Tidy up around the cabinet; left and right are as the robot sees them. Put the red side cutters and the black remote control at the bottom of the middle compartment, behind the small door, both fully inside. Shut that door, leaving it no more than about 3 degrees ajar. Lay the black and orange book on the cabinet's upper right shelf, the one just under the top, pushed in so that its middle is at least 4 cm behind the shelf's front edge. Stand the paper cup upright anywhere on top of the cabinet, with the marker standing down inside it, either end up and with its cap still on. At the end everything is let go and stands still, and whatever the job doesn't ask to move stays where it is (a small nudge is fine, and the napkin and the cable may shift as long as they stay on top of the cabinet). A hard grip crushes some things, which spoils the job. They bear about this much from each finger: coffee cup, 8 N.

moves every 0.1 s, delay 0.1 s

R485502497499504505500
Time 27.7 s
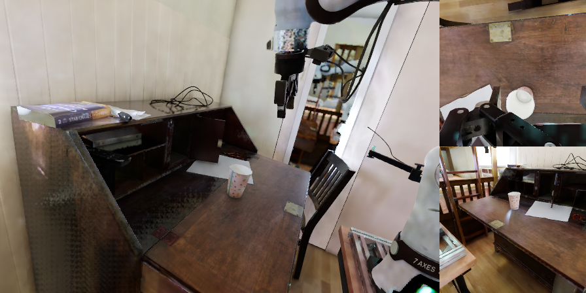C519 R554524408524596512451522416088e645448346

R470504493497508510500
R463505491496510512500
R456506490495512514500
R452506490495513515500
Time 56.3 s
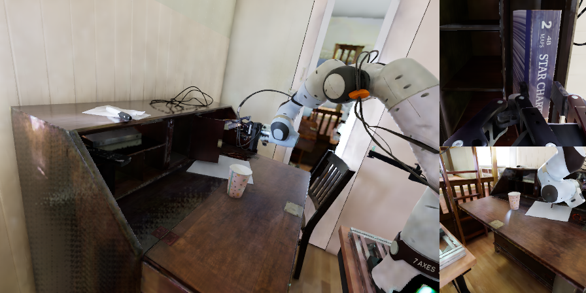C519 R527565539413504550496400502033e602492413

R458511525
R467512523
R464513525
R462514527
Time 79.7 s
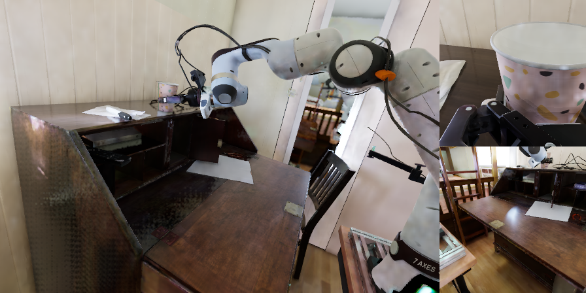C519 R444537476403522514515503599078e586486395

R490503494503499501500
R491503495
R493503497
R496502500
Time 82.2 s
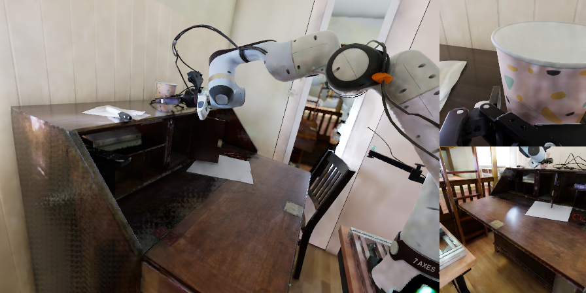C519 R441538475403521514514500599088e584488395

hold
hold
hold
hold
hold
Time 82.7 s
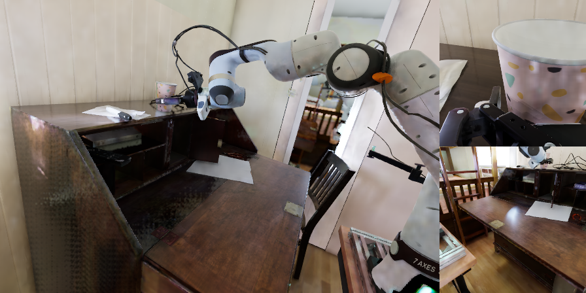C519 R441538474403521513514500599088e584488395

hold
R507500497
R514500494
R524499493
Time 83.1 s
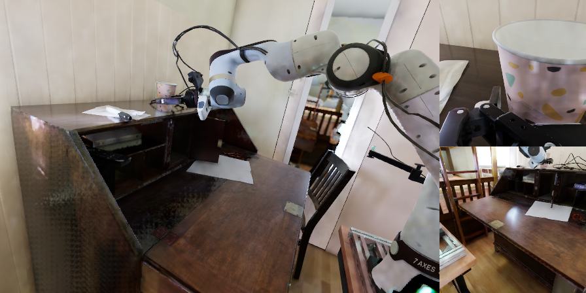C519 R442538474403521513513501599088e585487395

R532498492
R539495491
R543494489
R547489487
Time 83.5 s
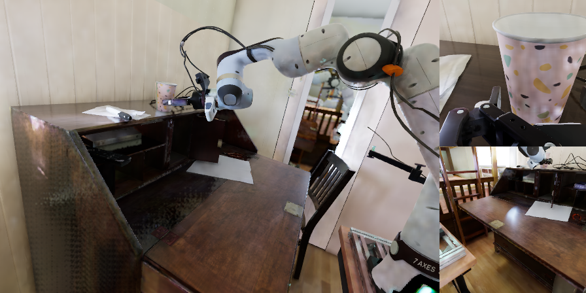C519 R450538474403522512513503599088e590481394

R548484486503500500500
R542483486503500500500
R536480486508499498500
R530479486512498497500
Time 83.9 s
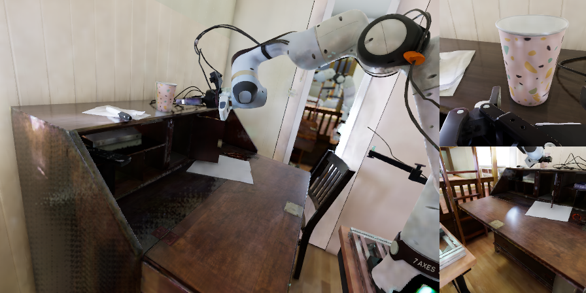C519 R463535472403522513513502599088e598471390

R518480487518497494500
R509481489522496492500
R502482492526496490500
R498484495528497488500
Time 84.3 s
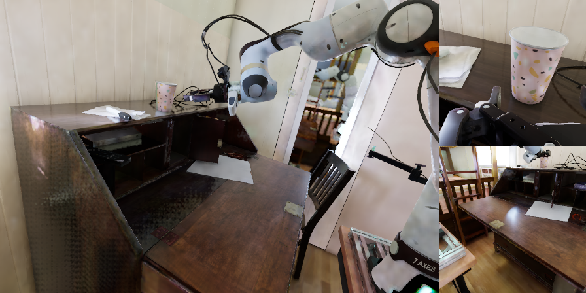C519 R469528469404524512510488599088e603465385

R495485496529497488500
R494485497529497487500
R493484499529497488500
R493483501529497488500
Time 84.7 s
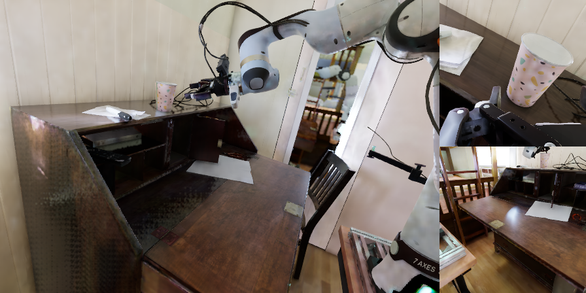C519 R469524467406531515502463593088e604463382

R492482501530497488500
R491482501530497489500
R489482499530496489500
R488483498529495489500
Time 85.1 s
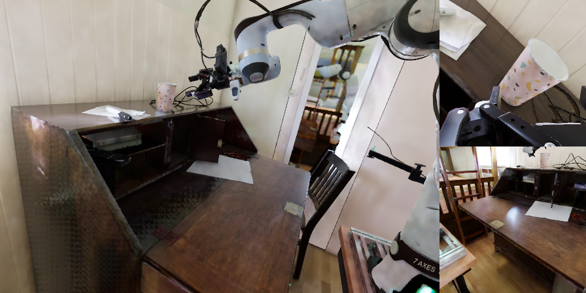C519 R469520465409537519493441581088e604461379

R488485497529495488500
R488485496529495488500
R487487494529494488500
R487487492528493488500
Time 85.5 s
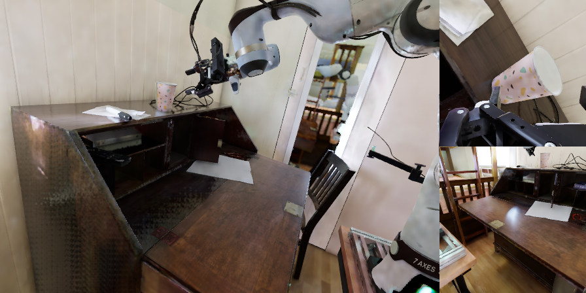C519 R467517463413543523480425563088e603460376

R487489490528493487500
R488491488528492487500
R489493485527492487500
R490494482525492487500
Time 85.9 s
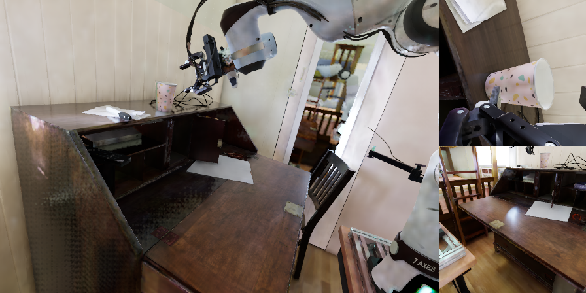C519 R464515459416548526464416540088e602460373

R490494481525492487500
R490494479524492487500
R490494477524492487500
R489495476524491487500
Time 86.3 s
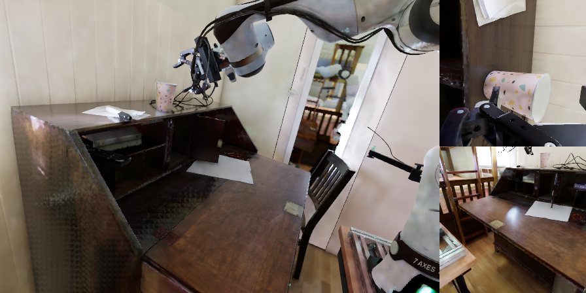C519 R462515453422555530447416514088e601460370

R488496473523490488500
R487496472523489488500
R486497470522488488460
R485498468522488488460
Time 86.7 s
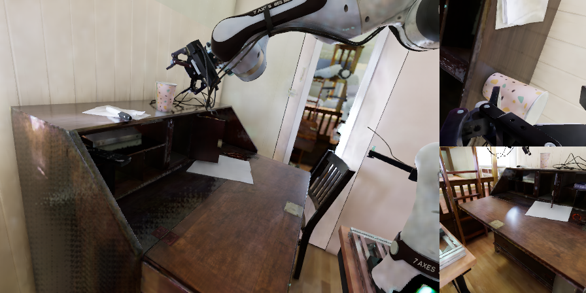C519 R460517447427559534436424494086e601459366

R483499464522487488464
R482501462521486487473
R480503459520485486482
R479504458520484485491
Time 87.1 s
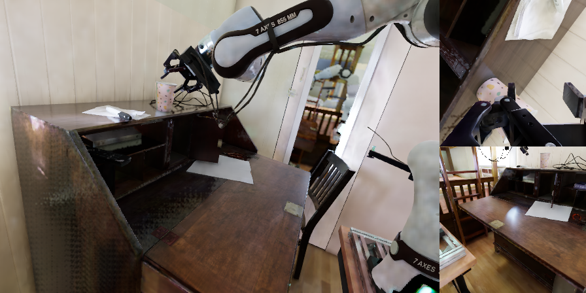C519 R458519438431563537427437472053e600459361

R477505457519484485500
R476507456519483485500
R474508456519483485500
R472509456520483485500
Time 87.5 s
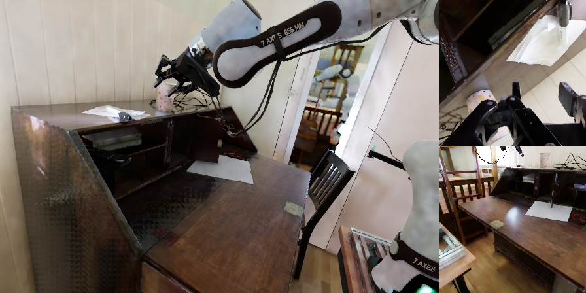C519 R456523427437568538424455453048e599458357

R471507458520483486500
R470503462518484487500
R470500467517486489500
R473495478513489493500
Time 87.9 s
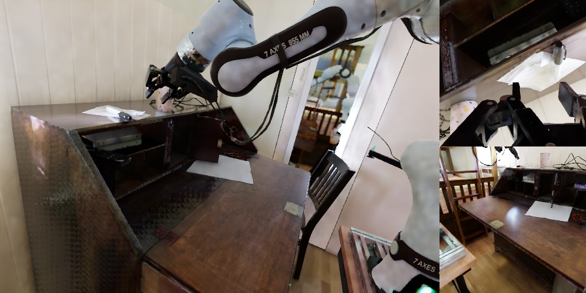C519 R454529416442572539426474439048e598459354

R474494481513489494500
R475493483512490495500
R476493482512490495500
R475493481511490495500
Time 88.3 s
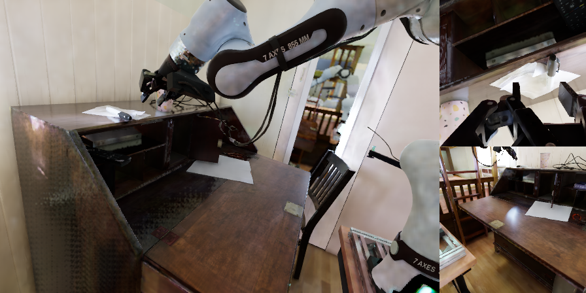C519 R453531412445573541428483433048e596460353

R475493481510490496500
R476493482510491496500
R476493482510491496500
R476493482509491496500
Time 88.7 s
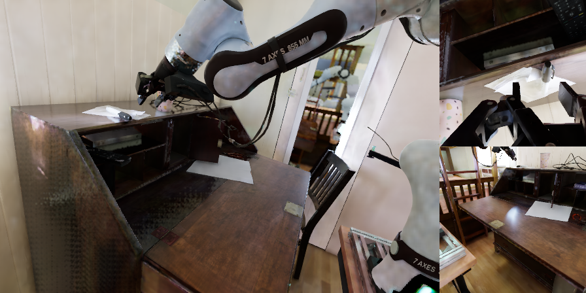C519 R451532409447573542430490430048e595461351

R477491485508492497500
R478490487507493499500
R478490489506493499500
R479490489506493500500
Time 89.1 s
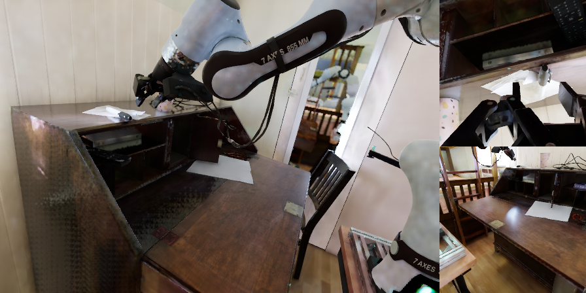C519 R451532408447574543431492428048e595461351

R479490489506494500500
R479490489506494500500
R480490490505495500500
R485492493504496500500
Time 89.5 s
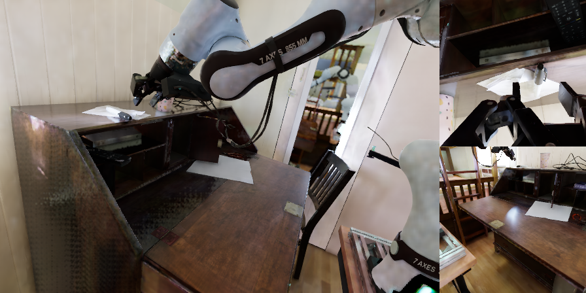C519 R448531406446573543434495425048e593462350

R491494497
R496496500
R500498501
R502499502
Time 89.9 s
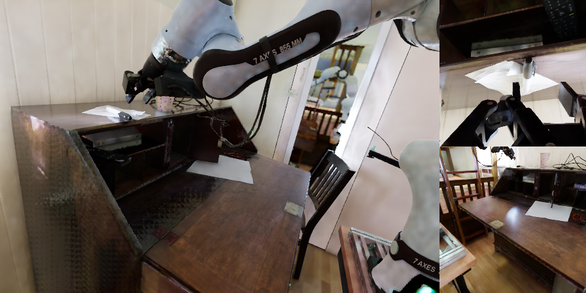C519 R445530405445571544435497424048e591463349

R503500502
R503500501
R503501501
R503501500
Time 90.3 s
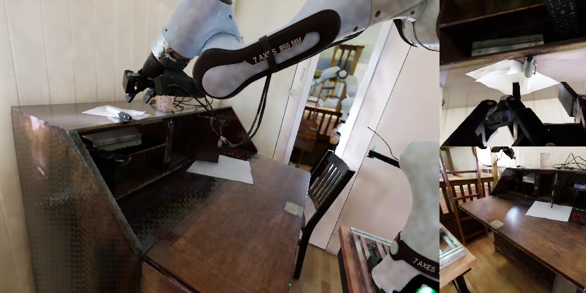C519 R445530405445571544435497424048e591463349

R503501500
R502501499
R502501499
R502501498
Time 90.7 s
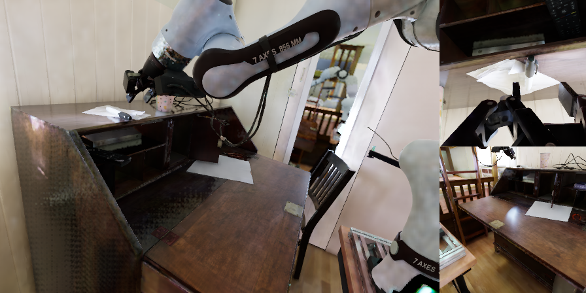C519 R445530406446571544435497424048e591463349

R502501498
R502501498
R502500498
R502500498
R501499498
R501499498
R500500498
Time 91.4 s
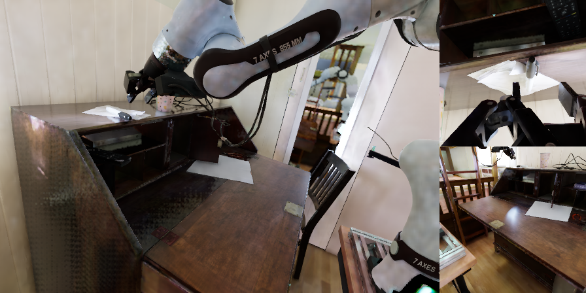C519 R446530406446572544435497424048e592463349

hold
hold
hold
hold
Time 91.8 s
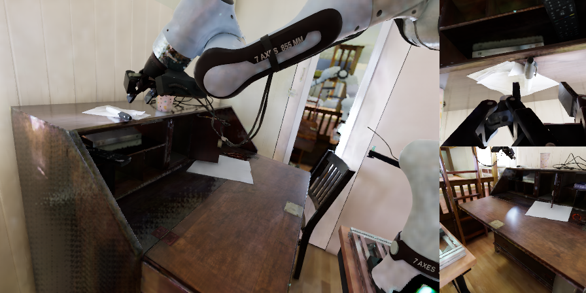C519 R446530405446572543435497424048e592463350

hold
R492508506
R485517512501499499500
R478525517502498499500
R471527520504498499500
R471521517504499501500
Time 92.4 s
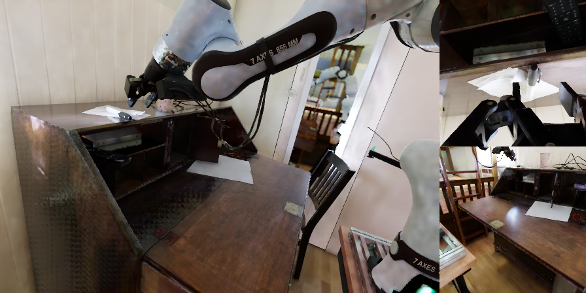C519 R445534407447574542436497423048e590464351

R470518515504499501500
R471515512504499502500
R474510510503499502500
R475509510503499502500
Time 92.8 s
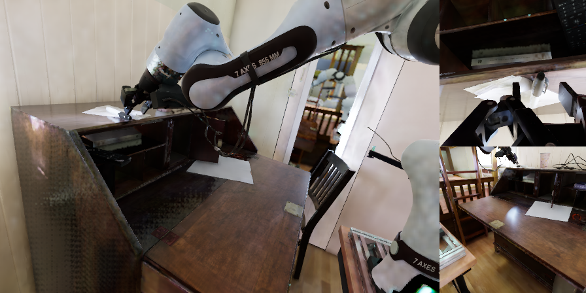C519 R441540411447574543436499423048e585469352

R477508509503499502500
R478508509502500502500
R480506507502500502500
R481506507502500502500
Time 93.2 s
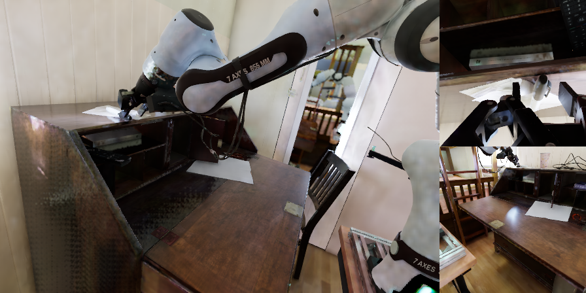C519 R439543413447573543436500423048e582471353

R481506507502499502500
R481507507502499502500
R481507507502499502500
R482505506502500502500
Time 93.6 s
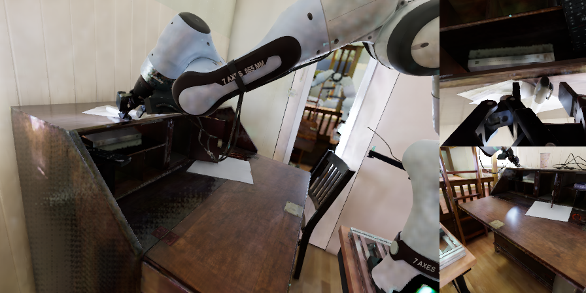C519 R437544414447574543437500423048e580473353

R484504504502500502500
R485502503502500502500
R486501502502500502500
R487501503502500502460
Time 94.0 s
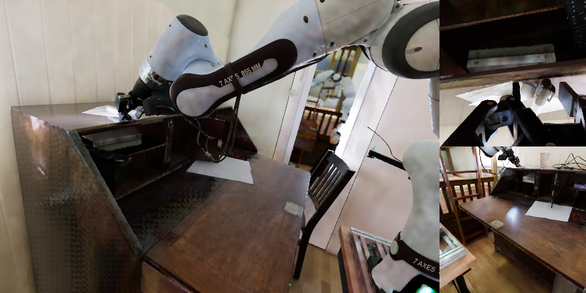C519 R436545414447573543437500423048e579474354

R487501503502500502460
R488502503502500502460
R491502503502500502465
R495501502501500501474
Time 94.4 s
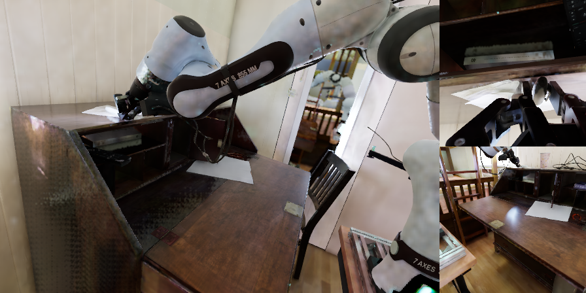C519 R434545415446572544437500422024e578476354

R498499502500501501481
R501499501500501500481
R502499501500501500481
R503499500
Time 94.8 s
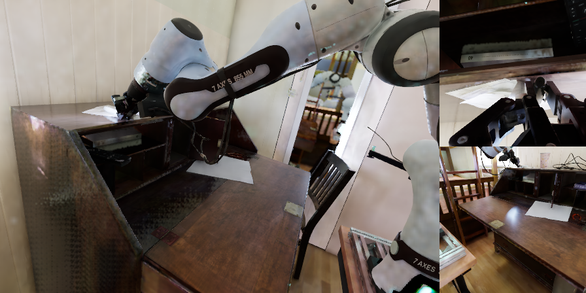C519 R433545415446572544437500422020e577477354

R503499500
R502499499
R502499498
R502500498
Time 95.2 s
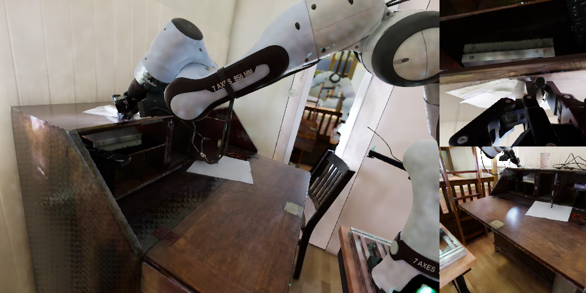C519 R433545416446571544437500422020e577477354

R502500498
R502500498
R502500499
R503500499
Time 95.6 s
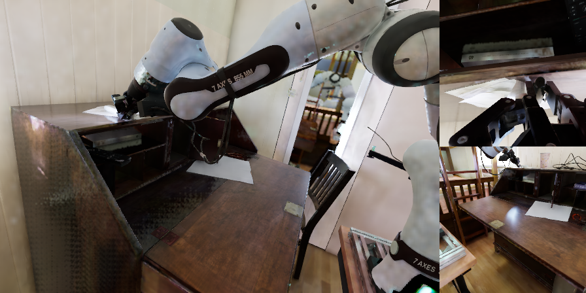C519 R433545415446571544437500423020e577477354

R503500500
R503501500
R503501500
R503501500
R502500500
R502500500
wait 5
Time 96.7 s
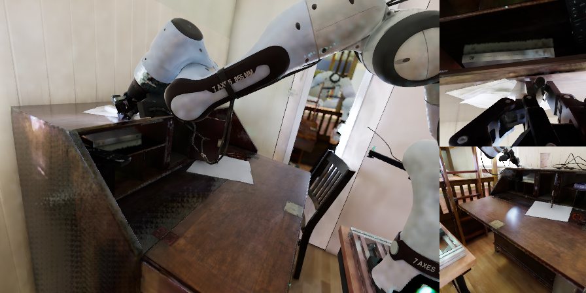C519 R433545415446571544437500423020e577477354

R504488498
R506476497
R507466496499501501490
R509461496498501501490
R509461500494504503490
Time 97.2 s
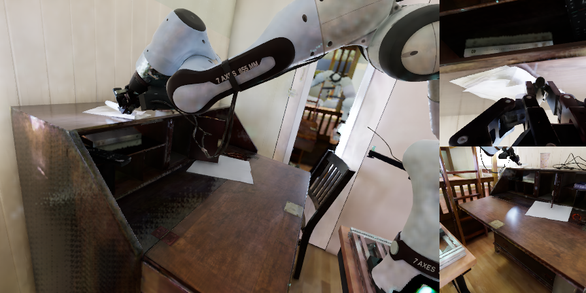C519 R434539415446571545436500423020e579474354

R508464503491507505490
R505467507486511509490
R503470510483513512490
R501470513481515513490
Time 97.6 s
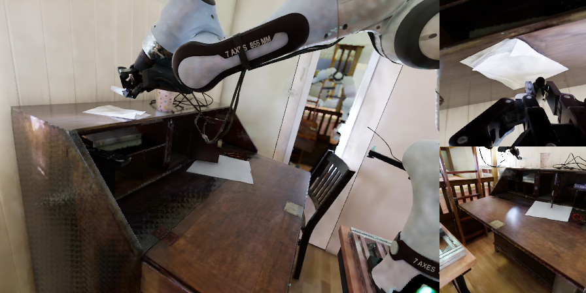C519 R436527416445571543431489429020e584470354

R499470515480516514490
R498469515480516514490
R496467514479516514490
R495467514479515514490
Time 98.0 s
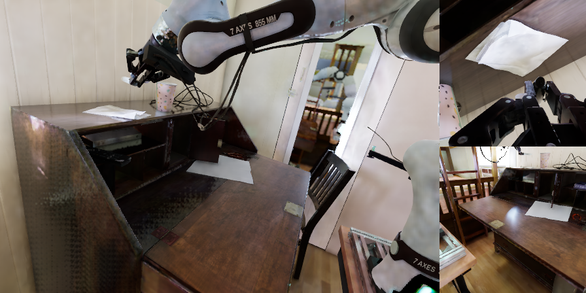C519 R438518421442571540423468445020e586467356

R494467514479515514490
R493468514479515514490
R493469514479515513490
R493471515478515513490
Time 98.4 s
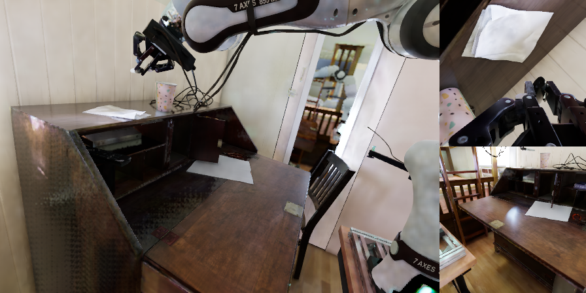C519 R440508426438570535422446469020e588466358

R493471516478515513490
R494472517478515513490
R494473517478515512490
R495474517477515512490
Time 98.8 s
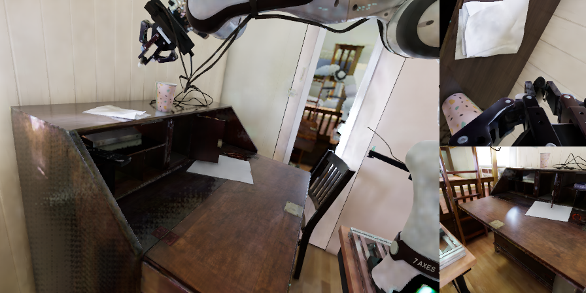C519 R440501430435569532425434491020e589466360

R495475517477515512490
R495476518476515512490
R495477519476514511490
R495477520476514511490
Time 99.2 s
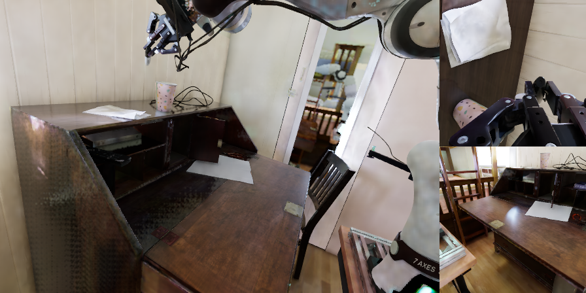C519 R442495435433569528433428518020e590466363

R494477521476514511490
R493480522476514512490
R492482523476514511490
R492486524476514511490
